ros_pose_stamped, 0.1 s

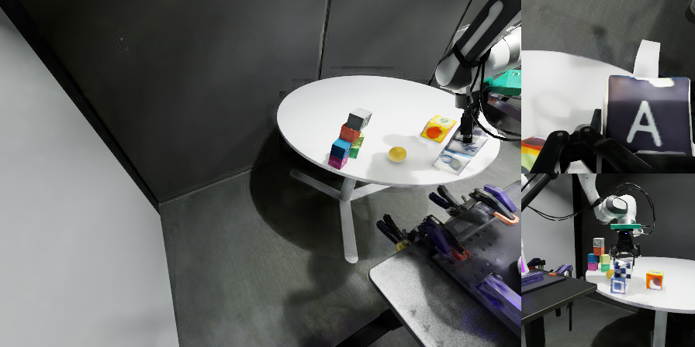R 366 -328 128, -40 -19 -90, -39 92 -2, 88. Camera 132 545 598, 65 -26 -71, -43 -90 -7
pose: {position: {x: 0.3663, y: -0.3276, z: 0.1281}, orientation: {x: 0.192, y: -0.955, z: 0.056, w: 0.221}}
gripper: {position: 0.0879}

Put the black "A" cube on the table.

pose: {position: {x: 0.3679, y: -0.3245, z: 0.1245}, orientation: {x: 0.199, y: -0.956, z: 0.045, w: 0.211}}
gripper: {position: 0.0878}
